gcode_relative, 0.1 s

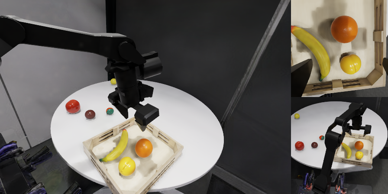R 409 -200 188, 18 -13 -98, -20 -98 9, 86. Camera 127 -410 475, 75 47 -47, 58 -81 11

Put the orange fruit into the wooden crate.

M2
